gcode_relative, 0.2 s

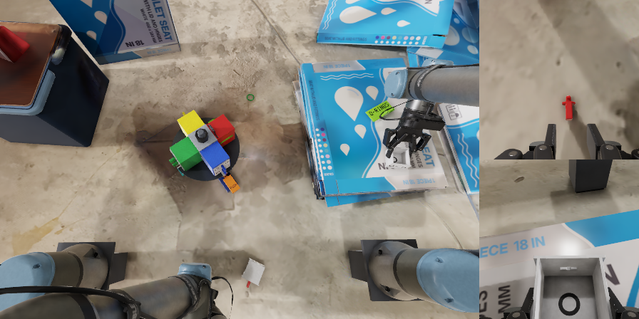R 361 -571 142, -70 9 -71, 16 99 -3, 60. L -101 140 61, 22 45 -86, 90 -44 1, 32. Camera 75 7 945, 33 -1 -94, -1 -100 1

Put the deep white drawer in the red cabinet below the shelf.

T1 G91 G1 X0.0 Y0.0 Z0.0 A0.0 B0.0 C0.0 S19.8
T2 G91 G1 X1.1 Y2.9 Z-4.7 A0.0 B0.0 C0.0 S32.2
